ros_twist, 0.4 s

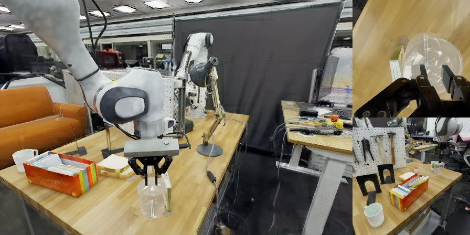R 514 -168 123, 0 0 -100, -58 82 0, 26. Camera 141 -463 486, 83 46 -30, 49 -87 1

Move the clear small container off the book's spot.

twist: {linear: {x: 0.000, y: 0.000, z: -0.007}, angular: {x: 0.00, y: 0.00, z: 0.00}}
gripper: {position: 0.000}
